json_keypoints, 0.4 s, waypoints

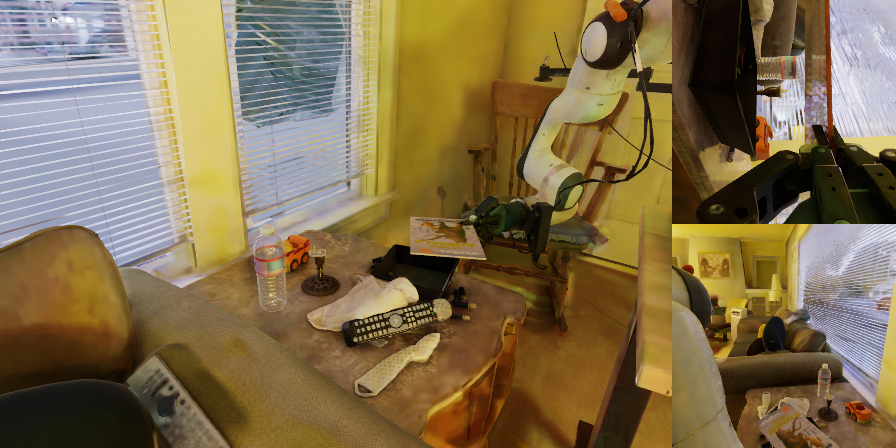R 479 -187 113, 55 84 2, 1 -3 100, 5. Camera 203 788 544, 52 -75 -40, -83 -56 -1
{"arm": {"points": [413.2, -287.3, 111.2, 478.7, -186.5, 100.8, 478.9, -187.2, 126.1]}}

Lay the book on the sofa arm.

{"arm": {"points": [385.5, -126.1, 184.8, 448.0, -23.7, 175.4, 447.8, -23.6, 195.6]}}
